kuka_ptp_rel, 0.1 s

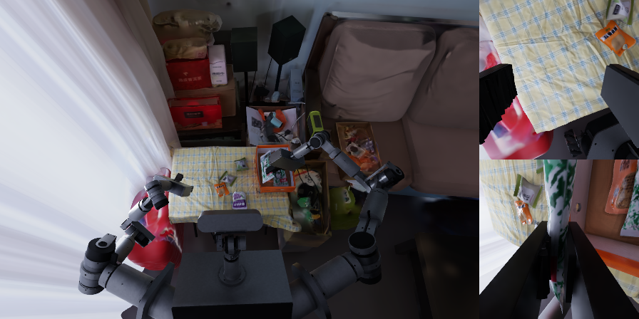R joints -3 34 48 -81 95 76 38, 478 -184 154, -1 55 -83, 1 -83 -55, 8. L joints 13 78 -63 -117 -22 122 -39, 409 224 167, 38 -18 -91, -41 -91 1, 72. Camera -88 -15 1307, 48 -2 -88, -4 -100 0

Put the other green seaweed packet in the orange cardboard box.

R: PTP_REL {A1 0.04, A2 0.13, A3 -0.04, A4 -0.13, A5 -0.09, A6 -0.04, A7 0.22}
R: GRIP(3.9)
L: PTP_REL {A1 -0.15, A2 0.08, A3 0.03, A4 0.24, A5 0.00, A6 -0.06, A7 -0.07}
